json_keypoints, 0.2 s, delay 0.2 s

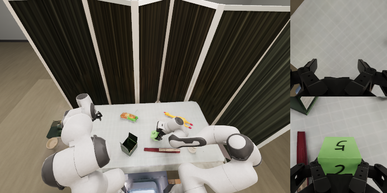R 431 -92 87, 11 41 -90, 98 -19 3, 58. L 437 438 242, 0 0 -100, 77 -64 0, 85. Camera -107 33 1150, 70 0 -72, 2 -100 3
{"right": {"points": [418.2, -141.3, 195.5, 392.6, -84.2, 85.8, 469.4, -98.8, 88.2]}, "left": {"points": [436.7, 438.1, 361.8, 476.7, 404.3, 241.8, 396.3, 471.4, 241.8]}}

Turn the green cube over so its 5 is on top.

{"right": {"points": [395.1, -162.4, 164.5, 411.1, -76.2, 80.4, 446.2, -90.8, 80.7]}, "left": {"points": [436.7, 438.1, 361.7, 476.7, 404.4, 241.7, 396.4, 471.4, 241.7]}}
